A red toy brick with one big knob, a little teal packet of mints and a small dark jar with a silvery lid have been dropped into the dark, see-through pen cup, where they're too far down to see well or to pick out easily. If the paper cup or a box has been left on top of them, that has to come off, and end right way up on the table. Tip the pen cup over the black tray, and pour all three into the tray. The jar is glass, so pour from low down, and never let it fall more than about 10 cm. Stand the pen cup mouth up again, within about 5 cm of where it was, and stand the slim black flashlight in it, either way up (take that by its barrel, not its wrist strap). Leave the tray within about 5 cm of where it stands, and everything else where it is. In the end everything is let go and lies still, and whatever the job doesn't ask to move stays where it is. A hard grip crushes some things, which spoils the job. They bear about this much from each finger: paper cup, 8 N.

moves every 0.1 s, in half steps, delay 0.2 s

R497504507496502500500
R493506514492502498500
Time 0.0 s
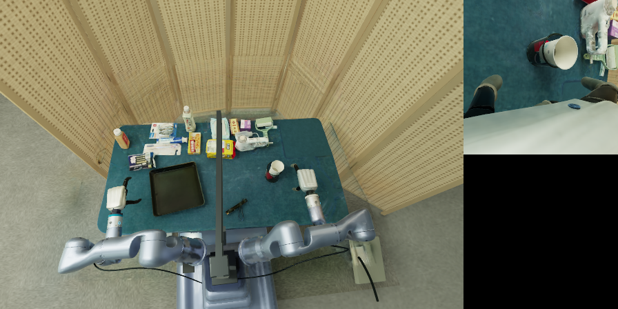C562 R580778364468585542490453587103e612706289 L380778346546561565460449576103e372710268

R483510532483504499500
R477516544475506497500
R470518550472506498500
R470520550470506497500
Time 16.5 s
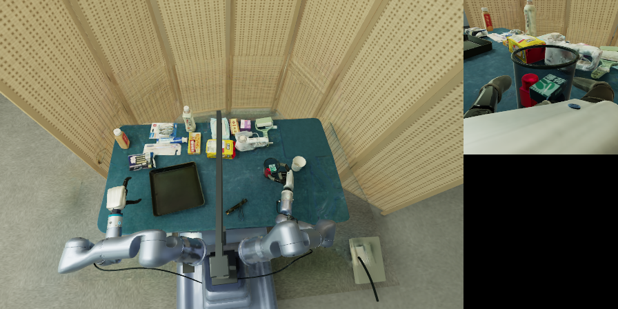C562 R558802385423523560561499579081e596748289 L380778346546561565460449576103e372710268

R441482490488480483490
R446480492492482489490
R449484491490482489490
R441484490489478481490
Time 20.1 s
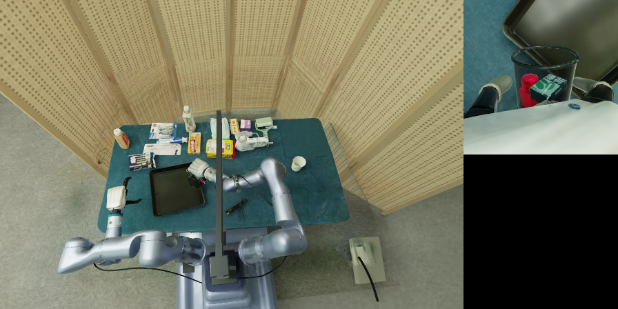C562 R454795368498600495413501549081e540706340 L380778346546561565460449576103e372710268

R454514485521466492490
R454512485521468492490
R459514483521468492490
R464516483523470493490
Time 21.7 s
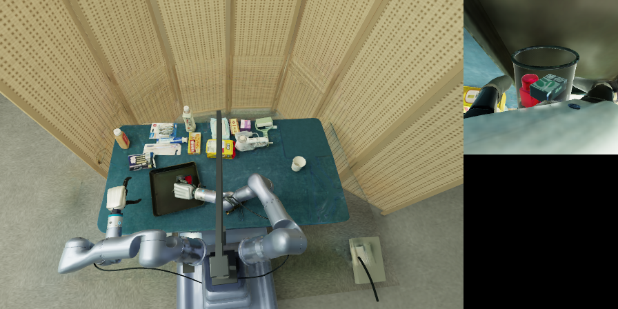C562 R437809361492579561401501485081e532732333 L380778346546561565460449576103e372710268

R498508519525490503490
R498508519527490504490
R497502521525490503490
R497496521522492504490
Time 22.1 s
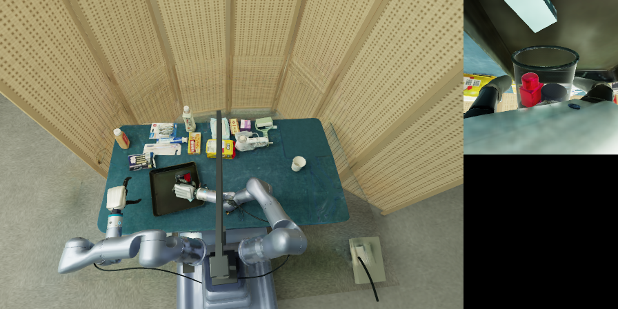C562 R436810366484565574402501478081e531736331 L380778346546561565460449576103e372710268

R495480524514496502490
R493470523506498501490
R494454526
R494444522
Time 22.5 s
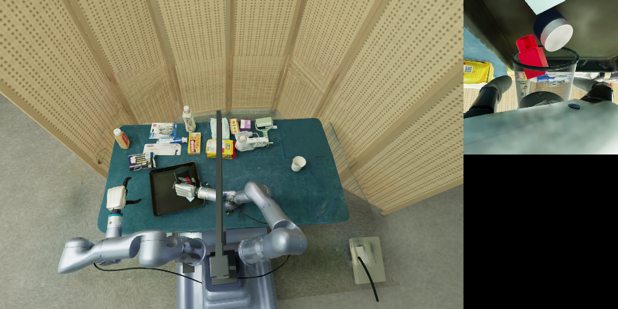C562 R435806370481559579403501475080e531737330 L380778346546561565460449576103e372710268

R495454515
R498470510
R500488504
R499496502e492488503
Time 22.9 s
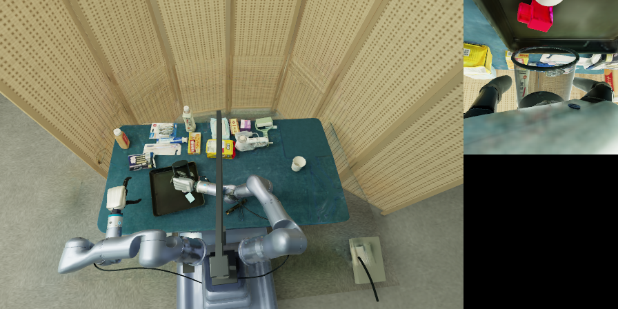C562 R435797373480558579403501475080e531730334 L380778346546561565460449576103e372710268

Re491492500
hold
hold
hold
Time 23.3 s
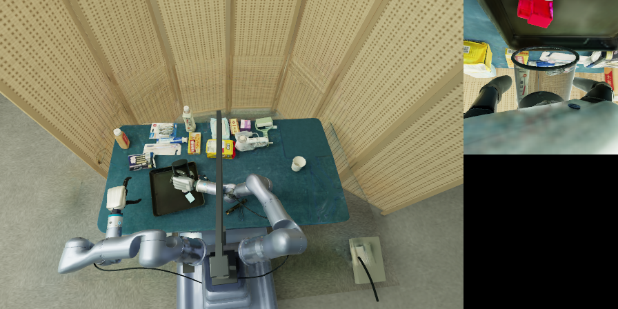C562 R434797374480558579403501475080e531728334 L380778346546561565460449576103e372710268

hold
R502500501495504497490
R504496502490506498490
R505486503481514498490
R508482506476520495490
R507480503470522497490
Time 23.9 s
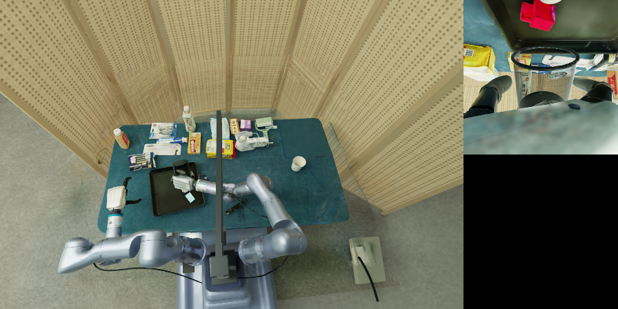C562 R436796374488566574402502482080e531724336 L380778346546561565460449576103e372710268

R509482504470524499490
R515486505470526499490
R523488507470526499490
R537492506471526502490
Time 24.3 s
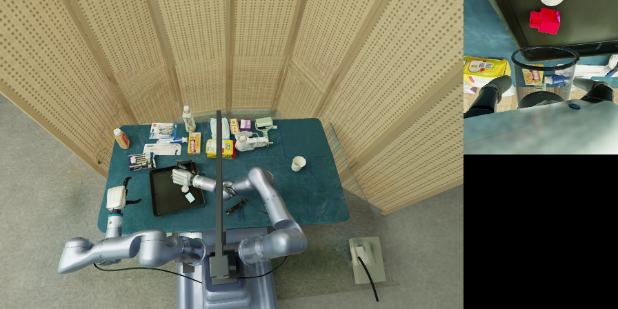C562 R438793375500579561400501498080e532717337 L380778346546561565460449576103e372710268

R549494510472528502490
R557498511474528503490
R560500513475528506490
R563504512475530506490
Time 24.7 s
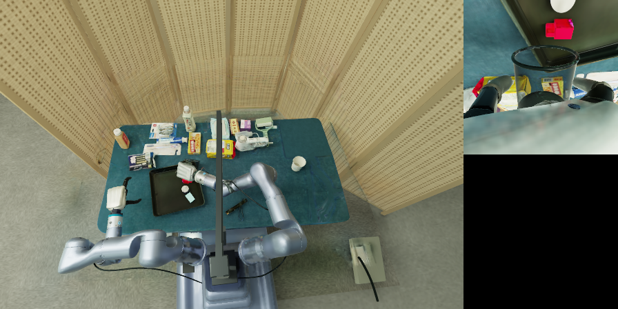C562 R447792377509590543402501517080e534709339 L380778346546561565460449576103e372710268

R563504512475530506490
R563504512476530509490
R563504512478532509490
R561502511479532512490
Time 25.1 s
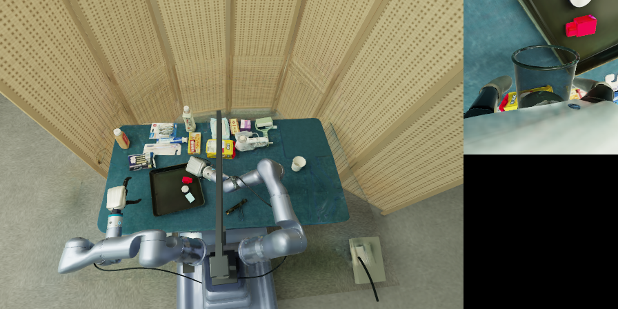C562 R460793379511597523408501538080e541705340 L380778346546561565460449576103e372710268

R559500510479532512490
R559498510481532513490
R557492509482532514490
R560492508482532514490
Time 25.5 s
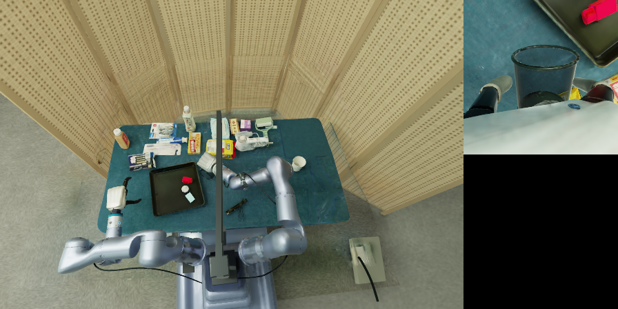C562 R473793381505600506419501558080e550703340 L380778346546561565460449576103e372710268

R559488510483532517490
R558490508485532517490
R558492508487532518490
R559494506487532518490
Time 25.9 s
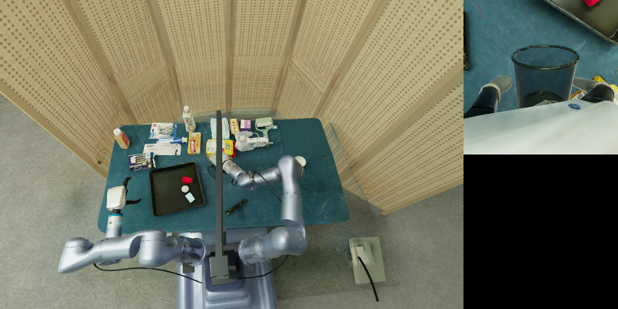C562 R485791383494600493435501576080e560702339 L380778346546561565460449576103e372710268

R561494507487532518490
R560496504489532519490
R560496504491532520490
R560498504492532521490
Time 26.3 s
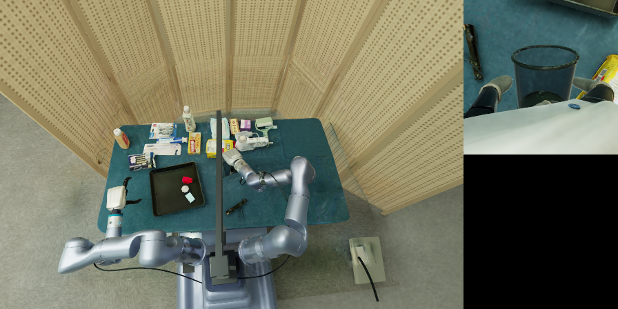C562 R498790384477597487454501589080e571704337 L380778346546561565460449576103e372710268

R562498505494530522490
R563500503493530523490
R563500503493530523490e553518467
R563502503496530522490
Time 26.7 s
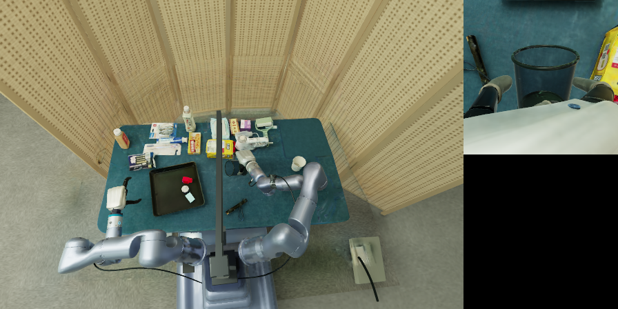C562 R512790385456589489479501598080e584708330 L380778346546561565460449576103e372710268

R565504502498530523490
R565506502500530524490
R566508500502528525490
R564508499502528528490
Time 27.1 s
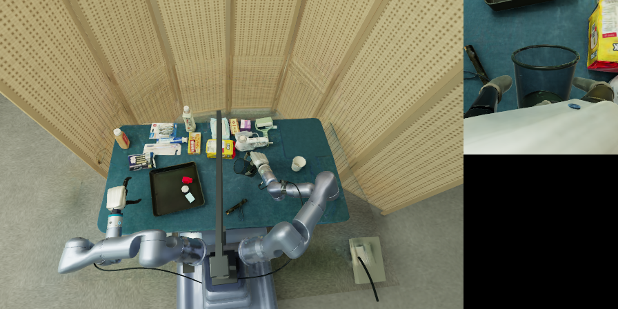C562 R524791386442581498498501600080e594713322 L380778346546561565460449576103e372710268

R567510498502528528490
R568512501505526527490
R571514500506526525490
R569518499508526526490e520542430
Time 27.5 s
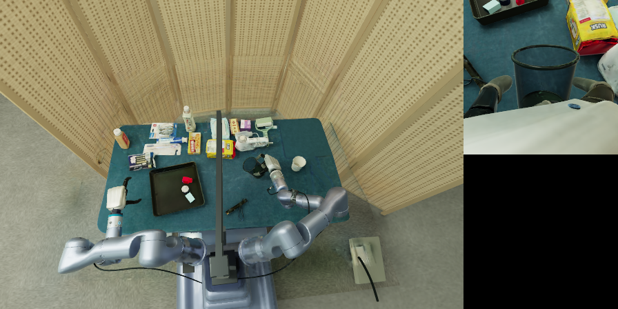C562 R541793386426565516521500598080e603723306 L380778346546561565460449576103e372710268

R568520501510524527490
R540516499505514513490
R537518497507514514490
R546520502512520526490
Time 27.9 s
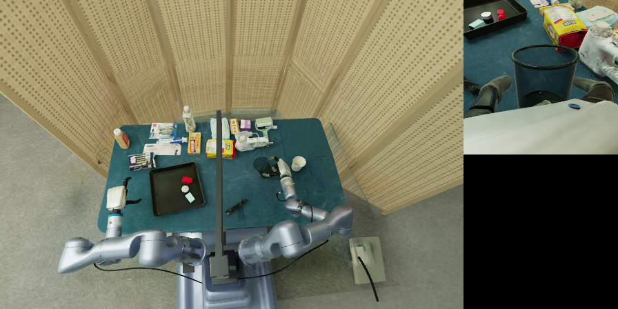C562 R552796386421554529535500594080e605731294 L380778346546561565460449576103e372710268

R557540496510524525490
R541538497512522526490
R532538497517520526490
R530540497518518524490
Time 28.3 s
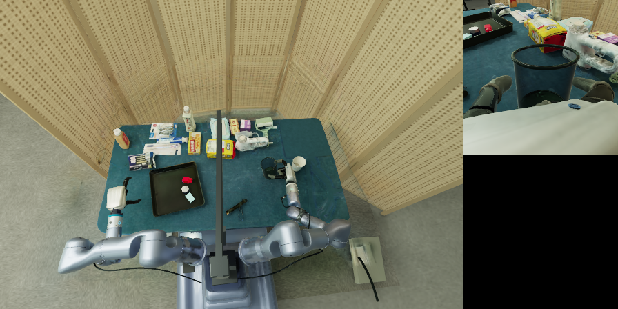C562 R562802386418530548551500586080e601743285 L380778346546561565460449576103e372710268

R519528498510510511490
R511526496506506505490
R512522499508508511490
R508528497506508507490
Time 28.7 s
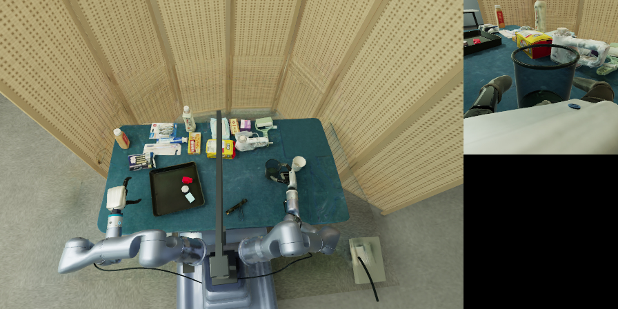C562 R566806386419517557557500582080e595751282 L380778346546561565460449576103e372710268

R503516499503504504490
R500512500
R499512502
R498516499502500501490
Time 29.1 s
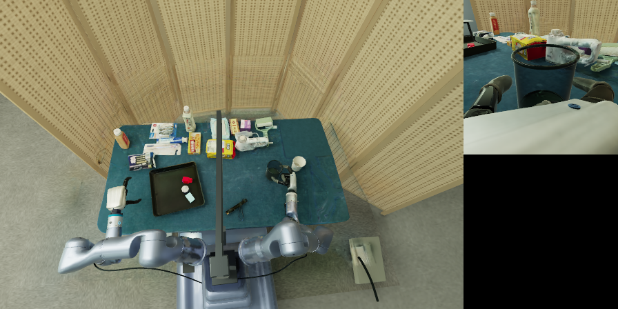C562 R568810385421512560560500580080e591755283 L380778346546561565460449576103e372710268

R498516499
R496512498
R496508500
R497510501
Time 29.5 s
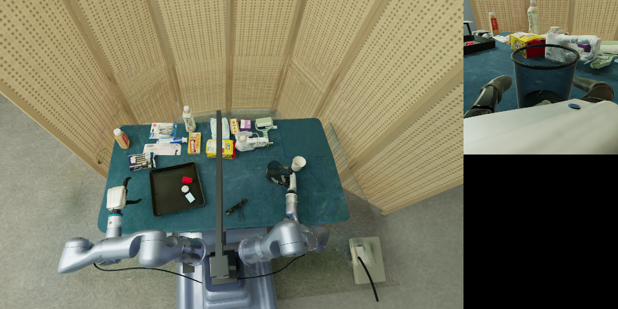C562 R568813385421512560560500580080e589756285 L380778346546561565460449576103e372710268

R498506499500500500529
R496502498500500500529
R496500500501500503517
R498502499500500500505
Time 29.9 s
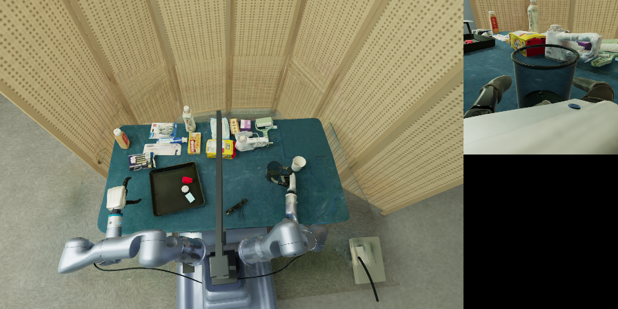C562 R568814385421511560560499580094e588757285 L380778346546561565460449576103e372710268

hold
hold
hold
hold
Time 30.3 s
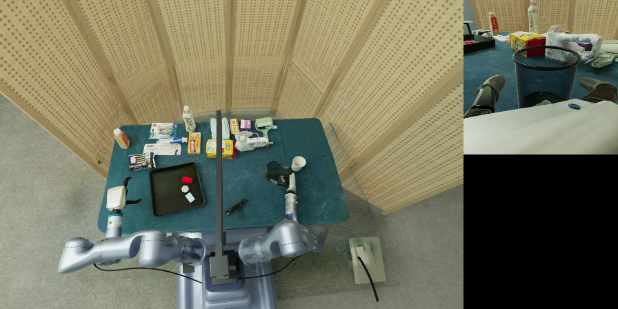C562 R567814385421511560560499580096e589757285 L380778346546561565460449576103e372710268

R507494494
R515488487
R525474479499498497500
R529464472500496496500
R515452472501488489493
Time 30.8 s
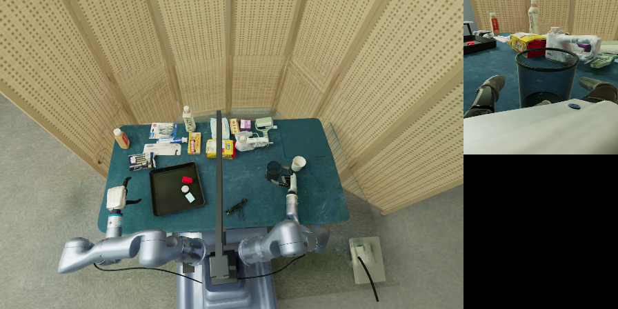C562 R570812383420512559560499580096e592754283 L380778346546561565460449576103e372710268

R494446475500478482493
R477440478499472478493
R471440477498472475494
R463460476498470475492
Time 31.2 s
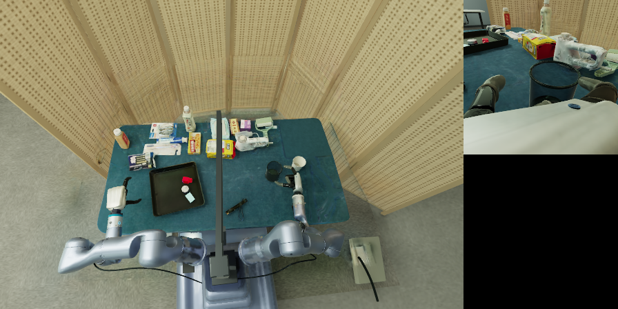C562 R569801378415522548548493588092e601743279 L380778346546561565460449576103e372710268

R457480473498470475495
R448508469498470472493
R445522467498470475494
R464518479498482486500
